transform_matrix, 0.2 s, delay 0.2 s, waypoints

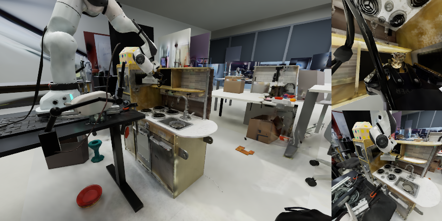R 682 49 318, 76 46 -46, -52 86 0, 38. Camera -49 -955 404, 60 74 -29, 78 -63 0
matrix: -0.394 -0.516 0.761 0.682 -0.239 0.857 0.457 0.049 -0.887 -0.002 -0.461 0.318; gripper: 0.038

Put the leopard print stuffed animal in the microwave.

matrix: -0.389 -0.511 0.767 0.734 -0.231 0.860 0.456 0.069 -0.892 0.000 -0.452 0.311; gripper: 0.000
